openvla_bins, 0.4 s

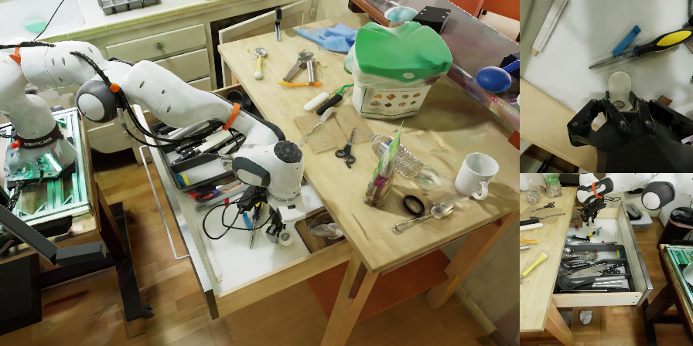R 55 181 1200, -3 68 73, 45 -64 62, 49. Camera 861, 0 -65 -76

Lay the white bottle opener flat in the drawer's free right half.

128 134 135 128 128 128 24
